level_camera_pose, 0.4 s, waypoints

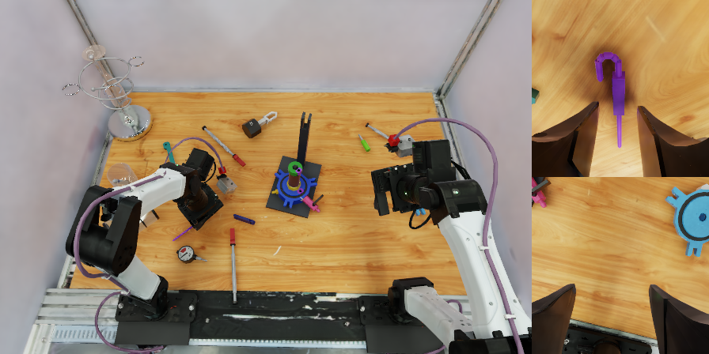R 283 761 377, -14 82 55, 97 0 25, 69. L -217 942 404, 9 99 9, 64 1 -77, 32. Camera 962, -2 86 50, 100 2 0
R571690344486582555597500525069 L446735351509599509564501423032

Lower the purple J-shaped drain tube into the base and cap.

L446737351509599509565501424032
